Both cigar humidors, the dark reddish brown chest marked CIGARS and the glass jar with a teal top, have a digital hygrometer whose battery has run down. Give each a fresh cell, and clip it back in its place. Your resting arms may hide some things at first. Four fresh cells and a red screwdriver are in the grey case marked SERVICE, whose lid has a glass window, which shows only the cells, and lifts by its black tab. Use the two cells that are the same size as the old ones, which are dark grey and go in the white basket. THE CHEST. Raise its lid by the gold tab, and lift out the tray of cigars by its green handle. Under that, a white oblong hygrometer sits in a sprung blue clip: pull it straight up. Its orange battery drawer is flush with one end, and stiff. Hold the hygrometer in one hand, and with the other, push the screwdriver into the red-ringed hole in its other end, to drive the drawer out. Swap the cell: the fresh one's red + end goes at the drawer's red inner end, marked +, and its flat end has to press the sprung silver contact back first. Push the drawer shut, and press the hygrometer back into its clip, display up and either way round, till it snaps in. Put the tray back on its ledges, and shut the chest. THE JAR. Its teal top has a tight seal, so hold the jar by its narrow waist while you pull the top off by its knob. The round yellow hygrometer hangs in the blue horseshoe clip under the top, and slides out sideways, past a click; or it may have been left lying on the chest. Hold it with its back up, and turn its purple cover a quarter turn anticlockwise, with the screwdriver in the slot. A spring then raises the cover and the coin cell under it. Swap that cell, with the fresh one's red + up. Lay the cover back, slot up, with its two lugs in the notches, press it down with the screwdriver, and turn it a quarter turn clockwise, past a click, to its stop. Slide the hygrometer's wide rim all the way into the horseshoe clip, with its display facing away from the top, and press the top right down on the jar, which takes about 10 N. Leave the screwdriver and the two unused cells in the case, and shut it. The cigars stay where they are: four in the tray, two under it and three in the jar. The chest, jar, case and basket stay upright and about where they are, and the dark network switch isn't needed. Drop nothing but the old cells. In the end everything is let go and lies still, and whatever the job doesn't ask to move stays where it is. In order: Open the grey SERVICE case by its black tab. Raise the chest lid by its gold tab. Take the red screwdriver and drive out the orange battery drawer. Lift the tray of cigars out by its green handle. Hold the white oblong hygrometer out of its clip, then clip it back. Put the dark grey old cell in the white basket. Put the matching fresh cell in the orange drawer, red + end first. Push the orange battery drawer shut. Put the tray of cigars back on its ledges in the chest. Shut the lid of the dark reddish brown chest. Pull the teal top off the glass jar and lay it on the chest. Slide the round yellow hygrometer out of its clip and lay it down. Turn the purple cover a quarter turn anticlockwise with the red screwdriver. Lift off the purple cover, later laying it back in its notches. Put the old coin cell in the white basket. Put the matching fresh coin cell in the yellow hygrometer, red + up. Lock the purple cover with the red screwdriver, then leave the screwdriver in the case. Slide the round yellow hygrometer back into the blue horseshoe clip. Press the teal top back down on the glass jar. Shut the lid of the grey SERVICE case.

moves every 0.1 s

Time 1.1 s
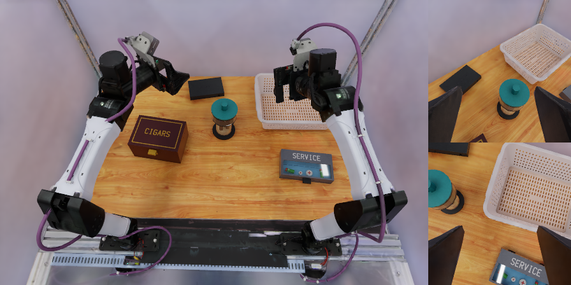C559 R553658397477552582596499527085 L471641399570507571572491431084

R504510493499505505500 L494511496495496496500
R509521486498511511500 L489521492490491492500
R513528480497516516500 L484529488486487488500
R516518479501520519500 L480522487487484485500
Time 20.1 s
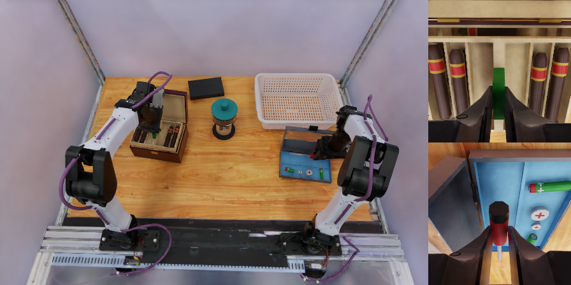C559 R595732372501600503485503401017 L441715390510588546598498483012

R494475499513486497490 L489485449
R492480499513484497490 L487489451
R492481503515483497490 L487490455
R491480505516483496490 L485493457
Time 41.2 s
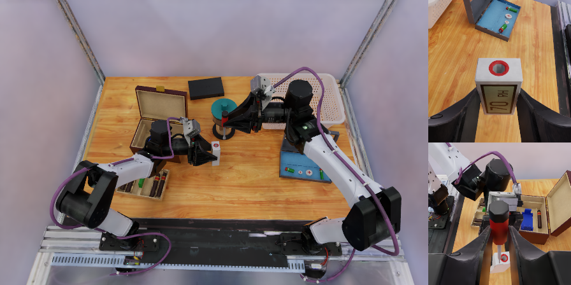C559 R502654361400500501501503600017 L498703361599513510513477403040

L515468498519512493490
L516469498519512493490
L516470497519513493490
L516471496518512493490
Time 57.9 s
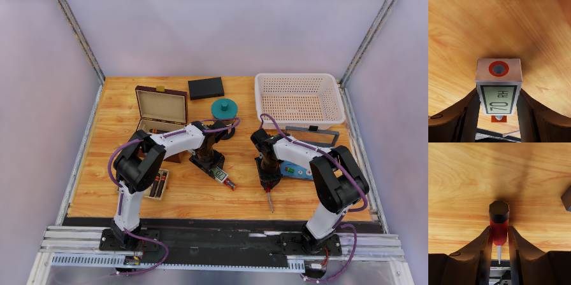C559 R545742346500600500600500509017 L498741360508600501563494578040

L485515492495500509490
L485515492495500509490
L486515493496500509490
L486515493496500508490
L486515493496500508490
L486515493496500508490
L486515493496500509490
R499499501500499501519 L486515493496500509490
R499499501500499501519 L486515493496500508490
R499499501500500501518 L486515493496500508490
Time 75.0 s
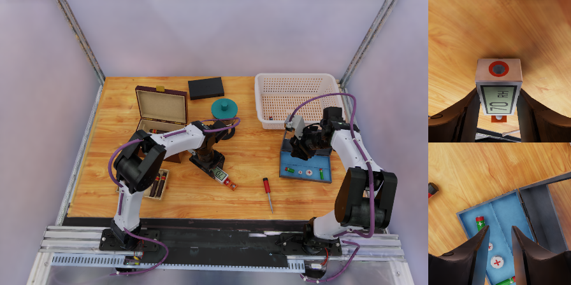C559 R567720371443576530548501588025 L498741360508600501563494578040

R496517477500487505500 L486515493496500508490
R495517480499490505500 L486515493496500508490
R495515483498493505500 L486515493496500508490
R495513486498494505500 L486515493496500508490
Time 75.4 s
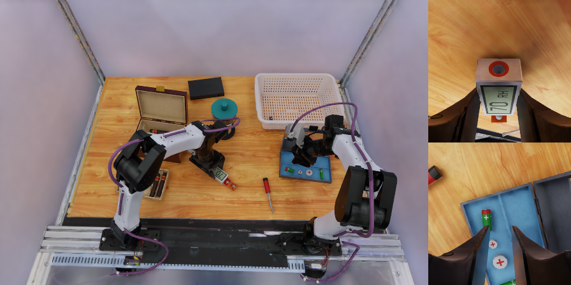C559 R568725367440576526541500591025 L498741360508600501563494578040

R494511489498495505500 L486515493496500508490
R494511490498496505500 L486515493496500508490
R494510490497497505500 L486515493496500508490
R494510490497497505500 L486515493496500508490
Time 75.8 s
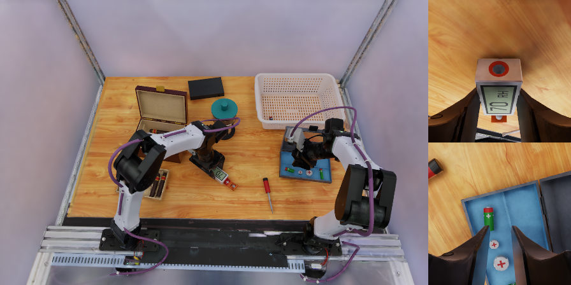C559 R568728366440576525538499593025 L498741360508600501563494578040

R495509491497497505500 L486515493496500508490
R494507491497498505500 L486515493496500508490
R493504492497498505500 L486515493496500508490
R492502492497499506500 L486515493496500508490
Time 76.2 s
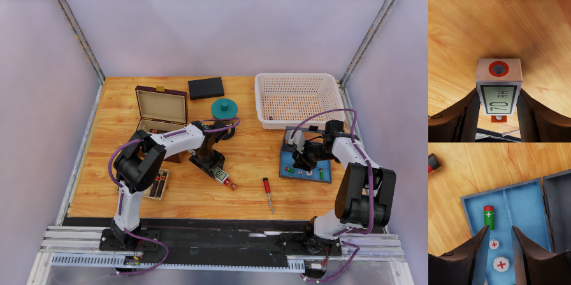C559 R569730365440576525537499593025 L498741360508600501563494578040

R492501493497499506500 L486515493496500508490
R492501493496499506500 L486515493496500508490
R492502492496499505500 L486515493496500508490
R493502492496499505500 L486515493496500508490
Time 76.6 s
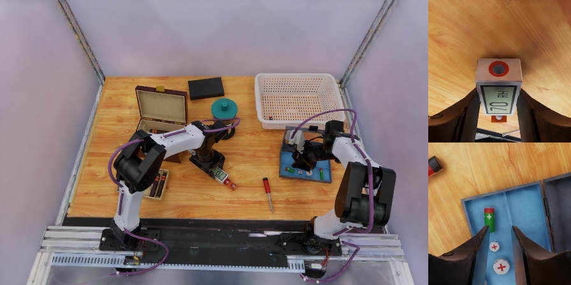C559 R568730365438575524536500593025 L498741360508600501563494578040

R494501493496499503500 L486515493496500508490
R496501494497500502500 L486515493496500508490
R498501496 L486515493496500508490
R499500497 L486515493496500508490
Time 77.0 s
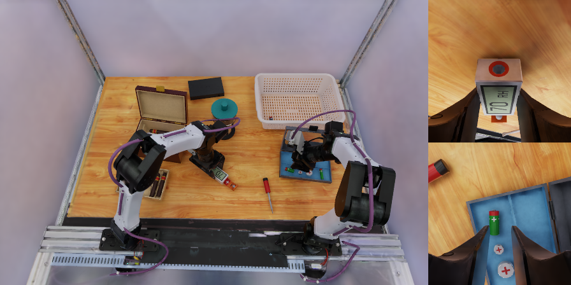C559 R567730364436573523536502593025 L498741360508600501563494578040

L486515493496500508490
L486515493496500508490
L486515493496500508490
L486515493496500508490
L486515493496500508490
R498506498500499500500 L486515493496500508490
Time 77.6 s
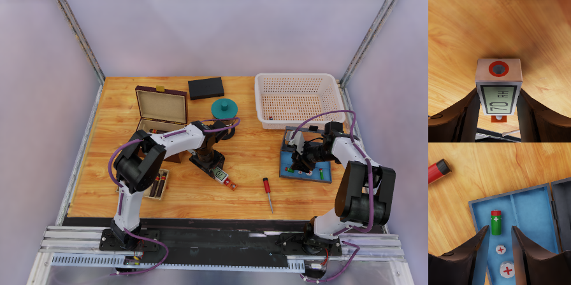C559 R567730363436573522536503593025 L498741360508600501563494578040

R496511496 L486515493496500508490
R495512496501498500500 L486515493496500508490
R497512499 L486515493496500508490
R498510505503498499500 L486515493496500508490
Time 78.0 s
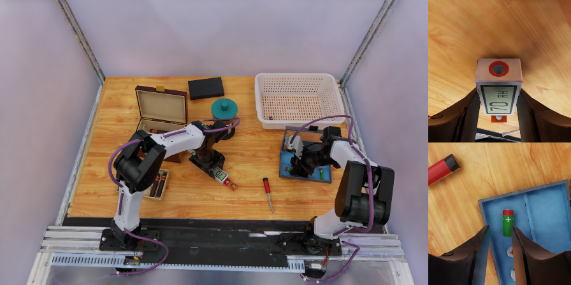C559 R566734360435574519536507593025 L498741360508600501563494578040

R498510507504498499500 L486515493496500508490
R497509507503498499500 L486515493496500508490
R498509507503498499500 L486515493496500508490
R499509508503499499500 L486515493496500508490
